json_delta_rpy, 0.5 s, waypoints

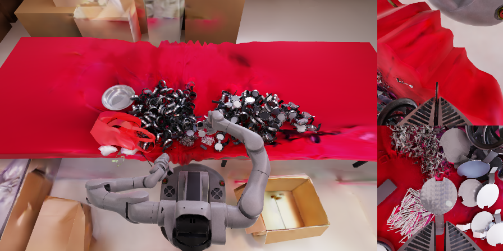R 652 -95 64, 23 5 -97, 95 18 23, 13. L 466 214 32, 66 5 -75, -54 73 -42, 2. Camera -147 3 1425, 53 3 -85, 5 -100 0

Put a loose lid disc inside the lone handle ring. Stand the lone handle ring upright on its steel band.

{"right": {"position": {"x": -42.0, "y": 37.8, "z": 30.0}, "rotation": {"roll": -5.3, "pitch": -2.9, "yaw": 18.0}, "grip": 0.00}, "left": {"position": {"x": -8.9, "y": -20.5, "z": 40.0}, "rotation": {"roll": -15.8, "pitch": 12.5, "yaw": 2.5}, "grip": 0.00}}
